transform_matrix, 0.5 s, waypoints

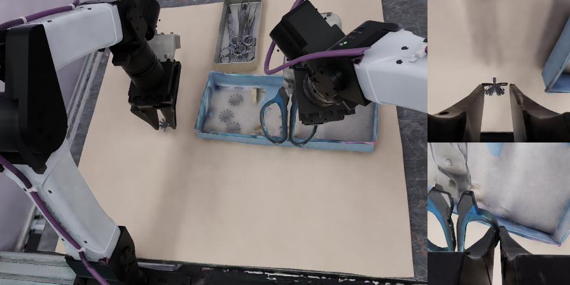R 316 48 85, 46 24 -86, 30 -95 -11, 8. L 304 331 46, 7 1 -100, 11 -99 0, 28. Camera -82 -29 703, 45 32 -84, 24 -94 -23
right matrix: 0.838 0.296 0.459 0.316 0.203 -0.949 0.242 0.048 0.507 -0.110 -0.855 0.085; gripper: 0.008
left matrix: 0.992 0.106 0.065 0.304 0.106 -0.994 0.012 0.331 0.066 -0.005 -0.998 0.046; gripper: 0.028

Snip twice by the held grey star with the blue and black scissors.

right matrix: 0.935 0.273 0.225 0.327 0.258 -0.961 0.095 0.063 0.242 -0.030 -0.970 0.069; gripper: 0.000
left matrix: 0.994 0.094 0.050 0.308 0.093 -0.996 0.008 0.334 0.050 -0.003 -0.999 0.036; gripper: 0.026
